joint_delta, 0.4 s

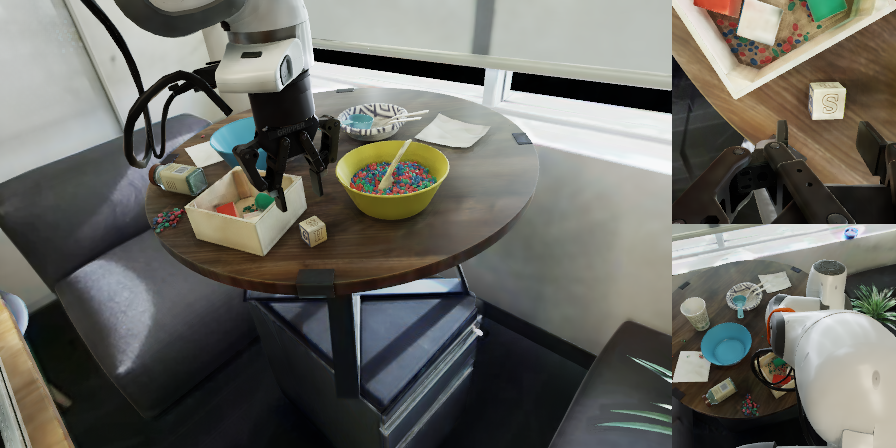R joints -19 4 -3 -127 0 132 80, 501 -196 88, -1 0 -100, 98 -19 -1, 53. Camera 235 -583 379, 52 62 -60, 71 -70 -10

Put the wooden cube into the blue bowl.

R505547502501507554487499
